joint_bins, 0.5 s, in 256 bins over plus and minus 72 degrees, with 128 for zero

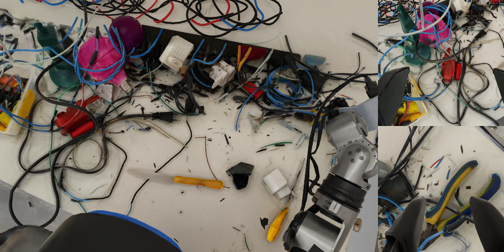R joints -56 -30 -12 29 76 49 -59, 414 -251 65, 62 -23 -75, -62 -73 -29, 43. L joints 43 67 88 -6 -40 50 -84, 162 342 238, 71 -40 -58, -48 -88 3, 82. Camera 91 -30 696, 29 10 -95, 33 -94 0

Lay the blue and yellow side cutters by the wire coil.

123 133 123 140 124 110 128 111 128 128 128 128 128 128 128 255
